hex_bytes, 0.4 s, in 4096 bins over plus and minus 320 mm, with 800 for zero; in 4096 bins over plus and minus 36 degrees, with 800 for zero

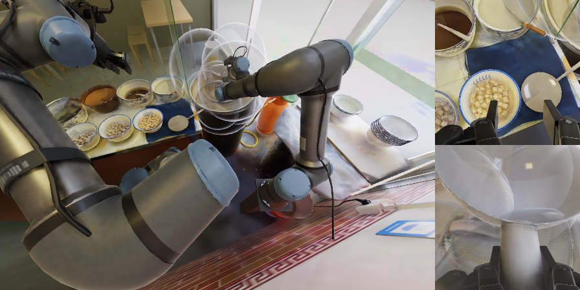R 95 616 910, -13 74 66, 93 -14 34, 36. L -364 317 516, 2 87 49, 100 0 -3, 43. Camera 747, 1 86 50, 100 -2 0

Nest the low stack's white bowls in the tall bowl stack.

8128047F080D7E6803616800800800800800800847
